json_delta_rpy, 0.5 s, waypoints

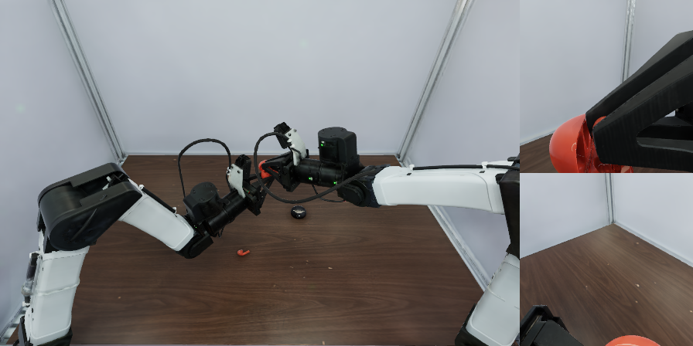R 362 -16 244, 52 82 -24, 83 -55 -8, 15. L 364 -14 202, 66 -73 18, -75 -66 5, 20. Camera -169 2 654, 77 0 -63, 0 -100 0

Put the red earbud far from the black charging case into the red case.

{"right": {"position": {"x": 3.8, "y": -1.7, "z": -4.5}, "rotation": {"roll": -0.4, "pitch": 0.3, "yaw": -0.7}, "grip": 0.12}, "left": {"position": {"x": 4.6, "y": 4.1, "z": 0.0}, "rotation": {"roll": -0.1, "pitch": 0.1, "yaw": 0.9}, "grip": 0.10}}
